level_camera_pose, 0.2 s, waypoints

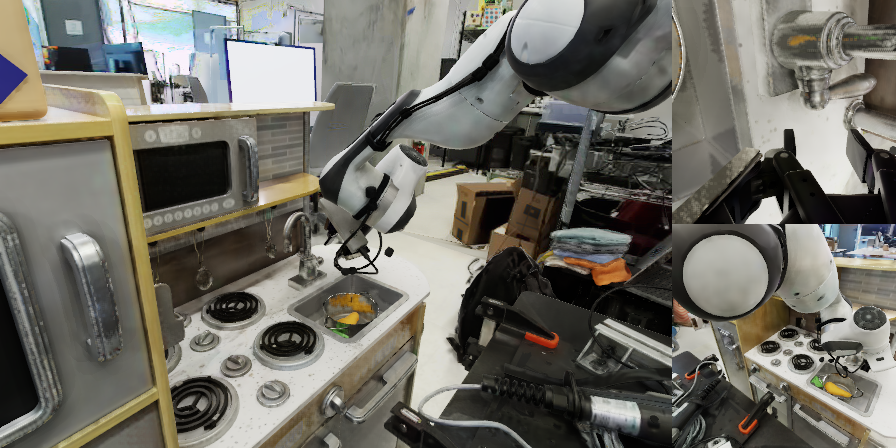R 9 401 866, -43 80 43, -57 -60 56, 43. Camera 542, 1 36 93, 100 -4 0
R502600467457580543443440556043

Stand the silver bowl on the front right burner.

R504601465457581539438442553027
